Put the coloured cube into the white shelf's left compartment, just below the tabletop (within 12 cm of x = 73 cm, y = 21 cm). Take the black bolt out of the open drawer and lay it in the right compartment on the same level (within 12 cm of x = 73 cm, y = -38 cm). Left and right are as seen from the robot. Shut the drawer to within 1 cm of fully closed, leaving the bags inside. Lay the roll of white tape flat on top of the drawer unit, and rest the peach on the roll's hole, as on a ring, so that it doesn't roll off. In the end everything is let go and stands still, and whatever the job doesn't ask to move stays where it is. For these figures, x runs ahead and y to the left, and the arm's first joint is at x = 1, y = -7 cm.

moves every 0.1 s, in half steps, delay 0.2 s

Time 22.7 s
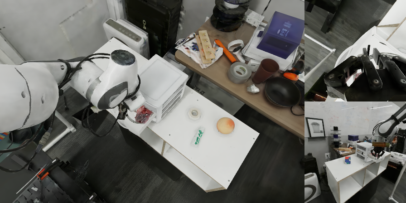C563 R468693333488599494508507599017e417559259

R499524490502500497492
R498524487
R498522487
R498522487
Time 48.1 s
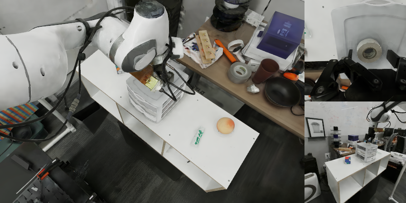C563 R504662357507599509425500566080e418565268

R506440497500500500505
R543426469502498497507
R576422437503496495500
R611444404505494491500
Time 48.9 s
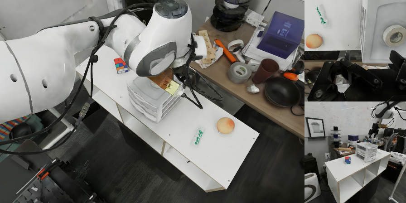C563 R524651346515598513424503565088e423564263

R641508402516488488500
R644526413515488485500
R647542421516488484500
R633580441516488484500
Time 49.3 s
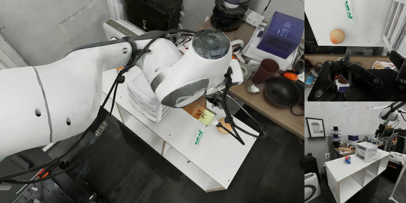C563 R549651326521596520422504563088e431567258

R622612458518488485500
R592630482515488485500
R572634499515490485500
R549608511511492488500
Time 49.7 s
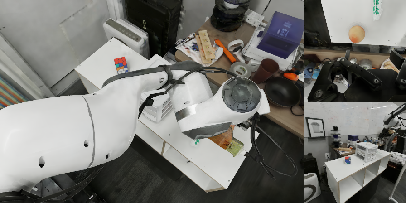C563 R567665315527592527420506560088e441574256

R532578516510492490500
R521536516507494492500
R513506514506494494500
R508490511505496496500
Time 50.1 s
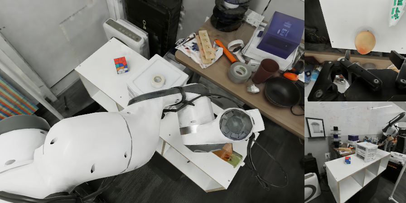C563 R573681315531590531419507558088e448583257

R504486509504496497500
R502490505
R500494504
R499496502
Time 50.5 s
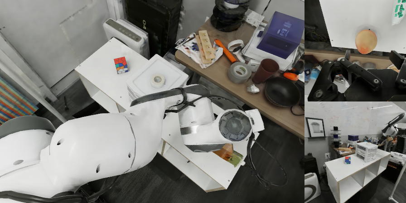C563 R574681316532589532419508558088e449584257

hold
hold
hold
hold
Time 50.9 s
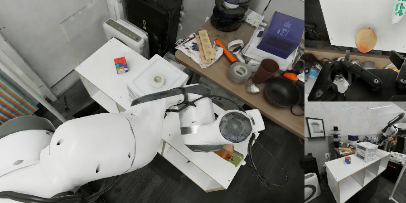C563 R574680316532589534418507557088e449584257

R505522507
R512544516
R520568525
R528584532
R532582534
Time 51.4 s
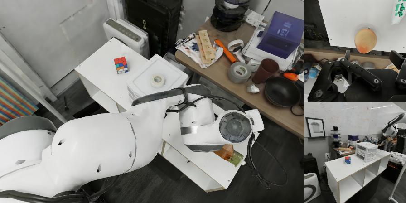C563 R574682317531589533418507557088e450586258

R534574530
R535560528
R534550526
R532544525
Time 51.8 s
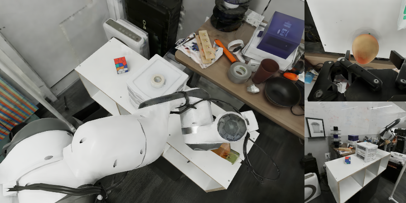C563 R576694320530590533417507556088e454594260

R530542524
R524532518
R518520512
R513510510
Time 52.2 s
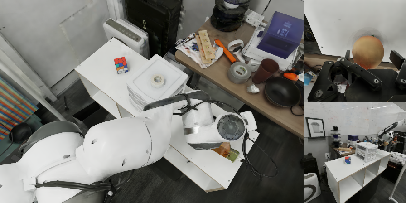C563 R579700323531589533417508555088e456601262

R510504506502506501500
R508502507
R506504506
R503506504
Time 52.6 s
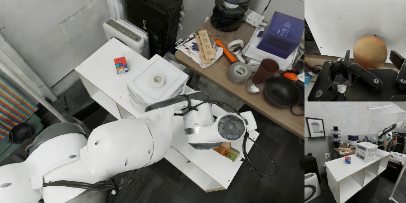C563 R580701324531589534417508556088e457604262

R502508501
R500506500
hold
hold
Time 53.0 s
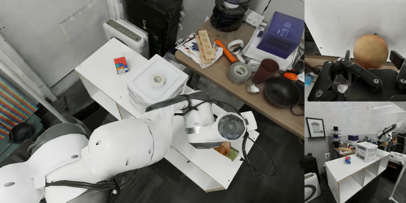C563 R581702325531589534419507558088e457605262

hold
R497498496
R497498498
R497498498
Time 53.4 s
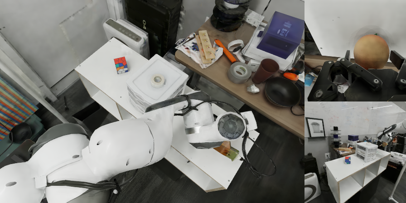C563 R581702325532589533419507558088e458606262

hold
hold
hold
hold
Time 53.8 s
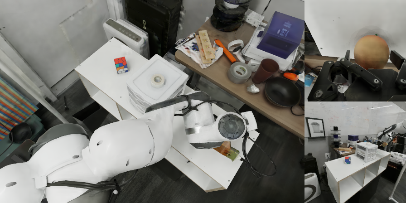C563 R581702324531589533418507557088e458606262

hold
hold
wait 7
R498502499500500500460
R498502499500500500460
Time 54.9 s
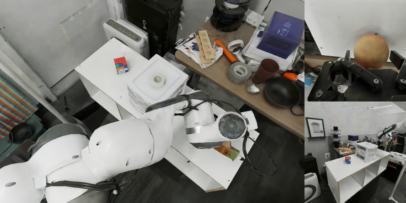C563 R581702324531589533418507557088e458605262

R498502499500500500460
R498502499500500500460
R498502499500500500460
R497504498500500500460
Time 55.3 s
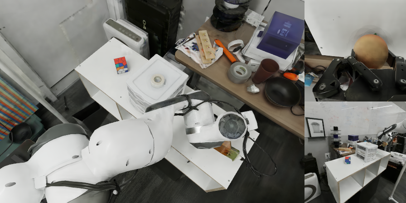C563 R581701324531589534418507557066e458605262

R497504498500500500460
R497504498500500500460
R498504499
R498504499
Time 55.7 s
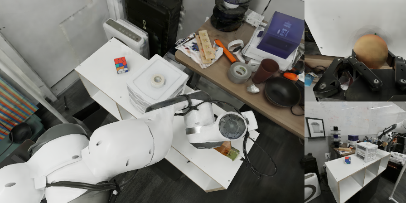C563 R581701324531589534418507557066e457605262

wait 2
R490476490
R479448479
R471400470
R465356464
R466318467
R464300471
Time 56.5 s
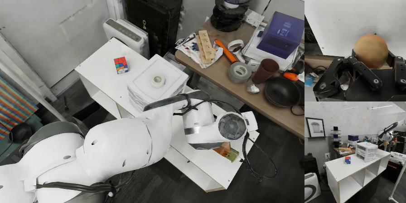C563 R578694322531589534419506558066e455596260

R460298473
R462300474
R439318494
R420336513
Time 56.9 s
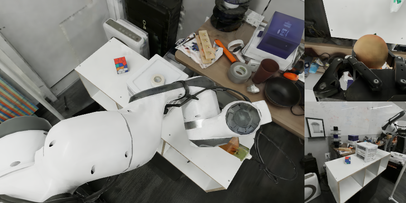C563 R575665319532588535418507556066e446580256

R386386544
R359428568
R343468582
R339488585
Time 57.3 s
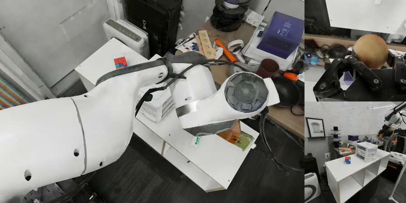C563 R561645325530589535417507556066e435567253

R344492583499506497490
R348492580500506496490
R353486579501506494490
R357482581503506495490
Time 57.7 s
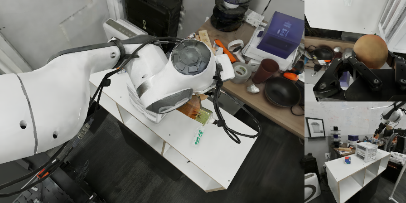C563 R535646340528590533417506555066e422559253

R372482575503508495490
R386484570505508496490
R422500550505508496490
R453516536505506496490
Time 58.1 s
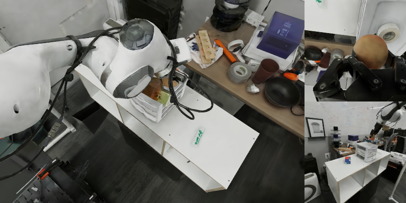C563 R511647353529590532417507555066e414555253

R488528518505506496490
R510534510506506494490
R523518508506506494490
R527504513506506494490
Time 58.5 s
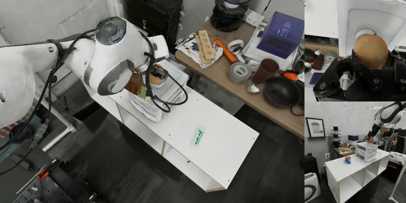C563 R502653356528590532417506555066e411554253

R527498513503506495490
R527498513502506497490
R527498513502506497490
R527498513502506497490
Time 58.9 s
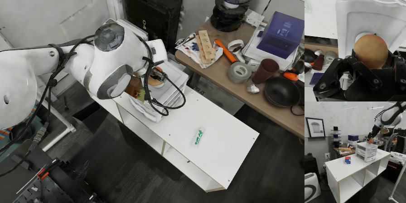C563 R502653356529590533417507555066e411554253

R524498514502504497490
R520498513
R516498513
R509500509
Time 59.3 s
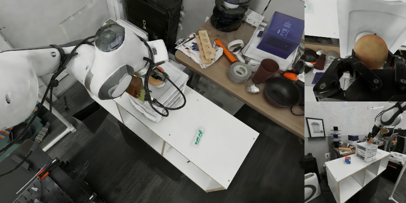C563 R504653356531589533418507557066e411555254

R503500506
hold
hold
R497498498
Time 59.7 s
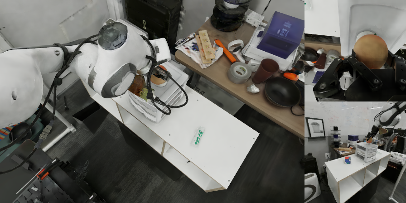C563 R506653358532589533418507557066e412556255

R497498498
R497498498
R497498498
R497498498
R497498498
R497498498
R497498498
R497498498
R497498498
R497498498
R497498498
R500486500
R502476501
R510478506
R517484510
R517496510
R517510507
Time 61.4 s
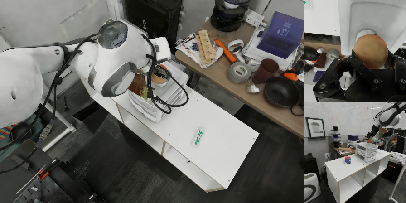C563 R506652358532589534418507557066e412556255

R515512506
R515510506
R515504506
R515498506
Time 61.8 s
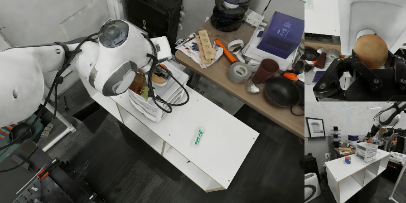C563 R506653358531589533418507557066e412556256

R513498505
R509500505
R502500505
R498500503
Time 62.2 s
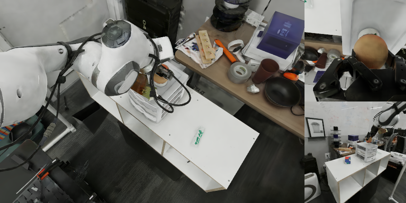C563 R508653359532589533419508558066e413557256

R495500502
R497500498
hold
hold
